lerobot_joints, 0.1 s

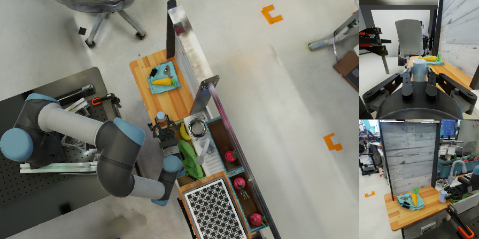R joints -219 -21 87 -73 -37 -173, 538 -12 48, 5 100 -8, 100 -5 -2, 39. Camera 533 -297 1481, 6 17 -98, 94 -33 0
{"j1.pos": -219.2, "j2.pos": -21.3, "j3.pos": 87.0, "j4.pos": -73.2, "j5.pos": -36.6, "j6.pos": -172.8, "grip.pos": 46}

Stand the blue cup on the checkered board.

{"j1.pos": -219.3, "j2.pos": -23.4, "j3.pos": 88.1, "j4.pos": -72.2, "j5.pos": -36.4, "j6.pos": -162.2, "grip.pos": 0}
